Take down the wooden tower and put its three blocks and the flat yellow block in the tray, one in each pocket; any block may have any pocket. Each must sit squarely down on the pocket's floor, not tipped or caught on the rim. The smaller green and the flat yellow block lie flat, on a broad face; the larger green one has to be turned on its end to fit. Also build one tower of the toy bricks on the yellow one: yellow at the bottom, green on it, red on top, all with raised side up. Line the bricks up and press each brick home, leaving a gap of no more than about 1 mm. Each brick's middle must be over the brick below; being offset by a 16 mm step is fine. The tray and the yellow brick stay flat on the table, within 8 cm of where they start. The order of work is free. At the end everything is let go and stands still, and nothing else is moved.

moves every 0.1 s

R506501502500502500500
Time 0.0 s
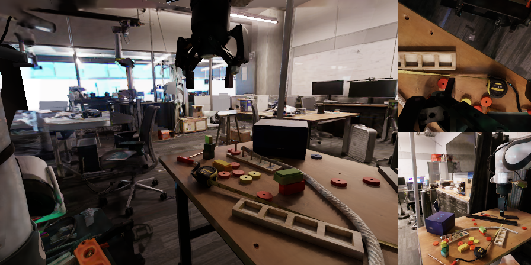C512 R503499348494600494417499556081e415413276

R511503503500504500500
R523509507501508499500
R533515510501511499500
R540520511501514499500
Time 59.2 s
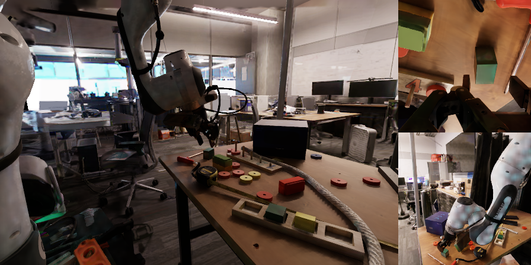C512 R505549432527590533422500563048e454420331

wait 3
R500502499500499500500
R500504499
R501510498500498500500
R501514498
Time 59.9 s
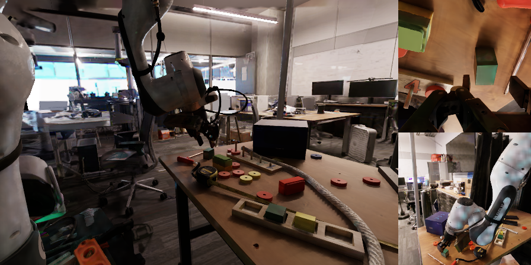C512 R506550432527590534421500562048e455421332

R501514498
R500513499
R499511500
R499510500
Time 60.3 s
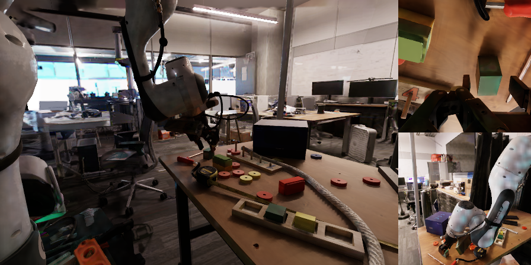C512 R506554431527590534421501561048e455422334

R500510501
R500507501
R500507501
R500507501
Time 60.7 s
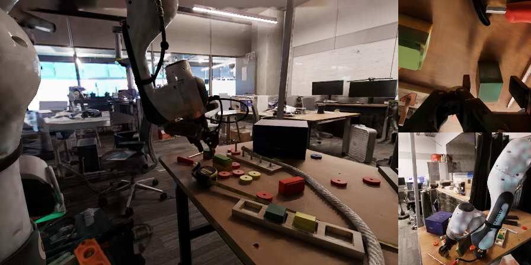C512 R505556431527590534420501561048e456423336

R500506500
R500504500
R501502501
hold
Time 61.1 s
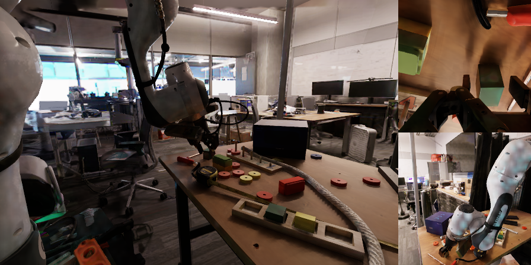C512 R505557431527590534420501561048e455424337

hold
hold
hold
hold
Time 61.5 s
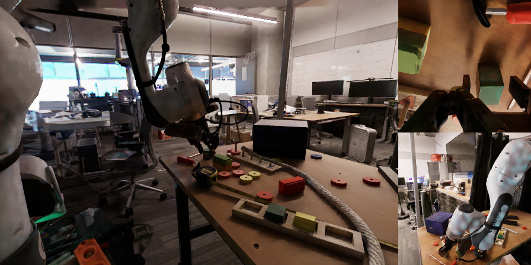C512 R506557431527590534421500561048e456424337

R500500499500499500460
R500500499500499500460
R500500499500499500460
R500500499500500500462
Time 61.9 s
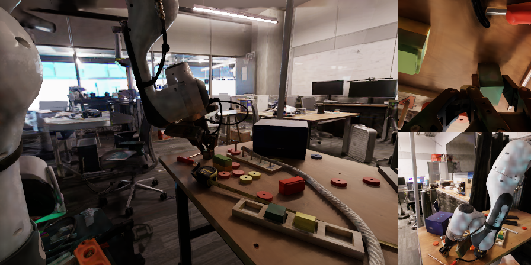C512 R505557431527590534421501561028e456424337

R500500499500500500471
R500500499500500500473
R500500499500500500473
R500500499500500500473
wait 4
R499493499498498500490
R500486498496496500490
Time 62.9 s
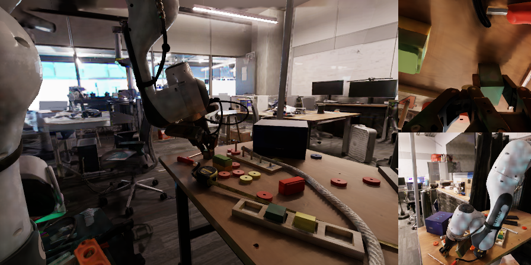C512 R506557431526590534420500560027e456424337

R500473495490491499490
R502459491485488497490
R502450485481484496490
R500447478479482496490
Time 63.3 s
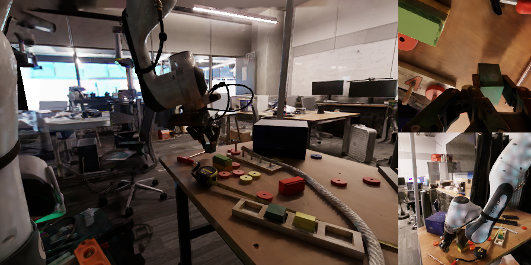C512 R507549430525593525414510550027e457420330

R499452469478481497490
R498457463478481497490
R499465457478481498490
R499470454478481498490
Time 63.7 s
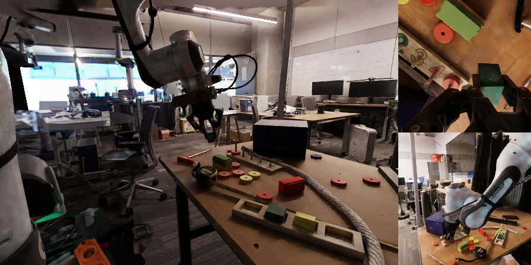C512 R510538421527596510408523531027e452415322

R499475452478481499490
R498478450478481499490
R497482448478481499490
R497485447478481499490
